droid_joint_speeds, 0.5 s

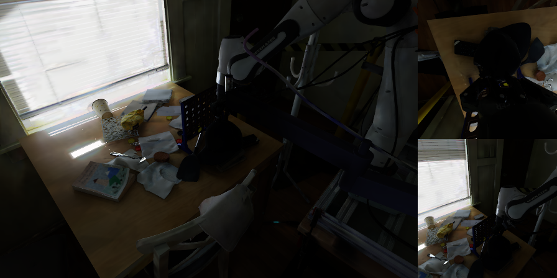R joints 0 18 15 -121 2 140 25, 558 170 144, -1 12 -99, 20 97 11, 38. Camera -19 880 784, 52 -57 -63, -73 -68 1

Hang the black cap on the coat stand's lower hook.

[0.01, 0.03, 0.00, -0.01, -0.02, 0.05, 0.01, 0.58]
